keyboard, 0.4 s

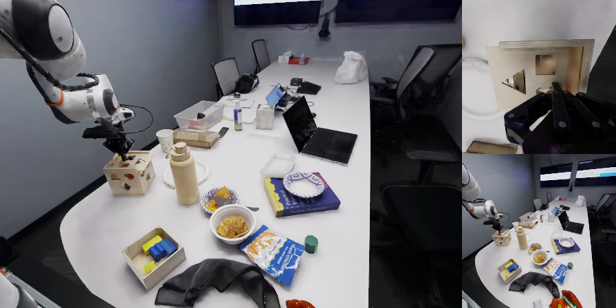R -479 502 813, 1 100 1, -100 1 8, 0. Camera 645, -2 53 85, 100 5 0

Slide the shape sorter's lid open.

> d29 s2
